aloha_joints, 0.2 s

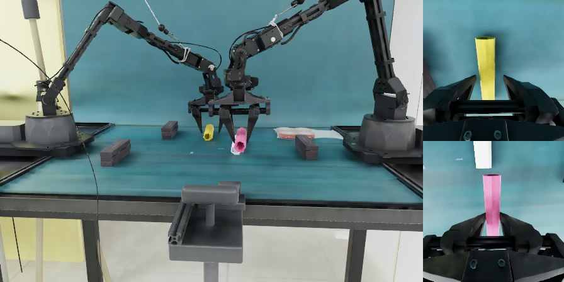R joints 12 18 12 0 62 104, -84 -75 68, 1 -4 -100, -4 -100 4, 26. L joints 28 36 -10 1 62 -65, 239 27 22, 2 -1 -100, 3 -100 1, 54. Camera -936 -62 265, 97 7 -23, 7 -100 0
[0.493, 0.632, -0.180, 0.020, 1.074, -1.130, 0.79, 0.207, 0.309, 0.205, -0.005, 1.091, 1.824, 0.39]

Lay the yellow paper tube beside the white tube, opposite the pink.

[0.494, 0.632, -0.165, 0.015, 1.072, -1.134, 0.57, 0.038, 0.215, 0.320, -0.002, 1.058, 1.656, 0.36]
